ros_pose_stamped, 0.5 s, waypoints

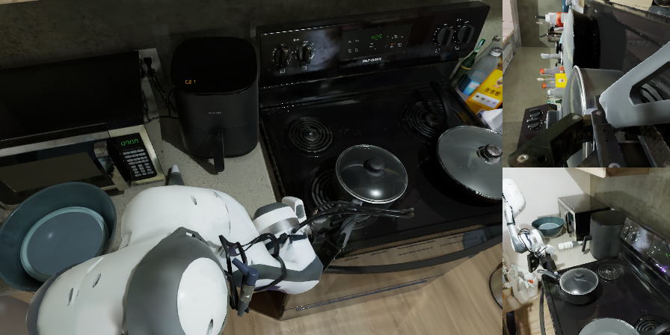R 457 -391 133, 19 -96 -18, -9 17 -98, 17. Camera 139 -34 887, 56 -13 -82, -23 -97 0
pose: {position: {x: 0.4573, y: -0.3908, z: 0.1326}, orientation: {x: -0.095, y: 0.763, z: -0.638, w: 0.045}}
gripper: {position: 0.0168}

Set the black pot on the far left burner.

pose: {position: {x: 0.4651, y: -0.3897, z: 0.1664}, orientation: {x: -0.099, y: 0.761, z: -0.640, w: 0.048}}
gripper: {position: 0.0000}
